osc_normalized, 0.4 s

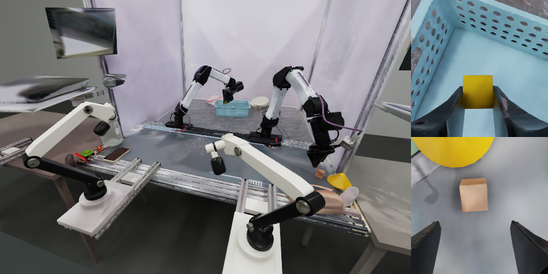R -322 -533 69, -28 -40 -87, -83 56 2, 68. L 416 46 90, 71 45 -54, 53 -85 -2, 24. Camera -1119 -234 550, 85 25 -46, 29 -96 0

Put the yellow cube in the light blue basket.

[-0.002, -0.002, 0.003, -0.003, -0.003, 0.002, -0.61, 0.004, 0.001, -0.002, 0.002, -0.004, -0.003, 1.00]
